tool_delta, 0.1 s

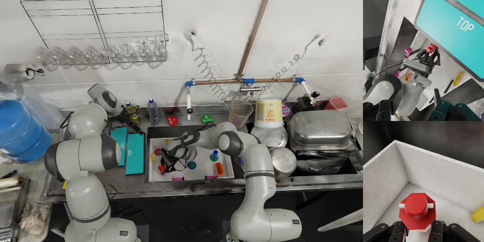R -129 1396 549, -56 75 -36, -53 1 84, 33. L -241 1057 648, 54 81 -24, -50 53 68, 58. Camera 1250, 0 83 56, 100 0 0

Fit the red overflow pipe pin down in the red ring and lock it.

R502500498500500500467 L500500500500500500500
